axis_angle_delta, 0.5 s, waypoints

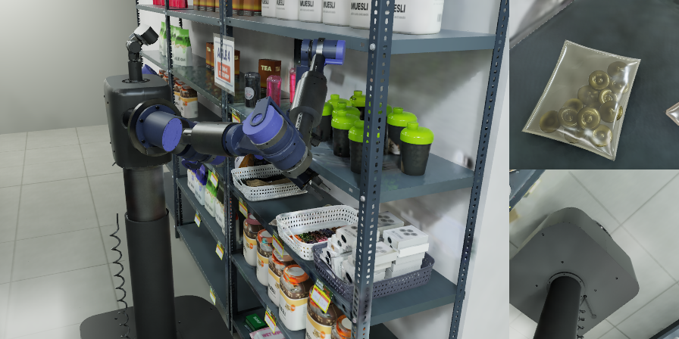R 281 -543 427, -2 2 -100, -70 -72 -1, 90. L 687 14 70, 55 -60 -59, -74 -67 -1, 85. Camera -294 -1656 876, 35 87 -34, 93 -37 0

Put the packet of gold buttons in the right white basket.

right position: 0.0 0.0 0.0
left position: 2.7 -2.0 -5.0; rotation: 0.26 0.15 -0.95 9.9; gripper: 7.8
